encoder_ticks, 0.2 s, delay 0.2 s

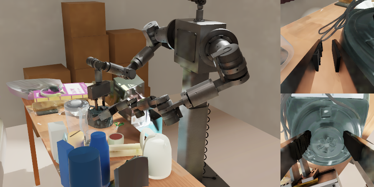R joints 149 -92 -91 -53 -8 114 77, 548 -184 125, -1 -2 -100, -87 -49 2, 55. L joints 29 91 23 -52 -2 38 -91, 597 -105 86, 68 -52 -51, -64 -77 -7, 16. Camera 941 1677 911, -32 -88 -34, -94 34 0
3740,998,1008,1450,1953,3350,2929,55,2383,3078,2309,1452,2027,2480,1010,16

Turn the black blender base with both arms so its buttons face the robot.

3739,997,1012,1450,1949,3350,2944,14,2379,3074,2313,1455,2027,2457,1014,17
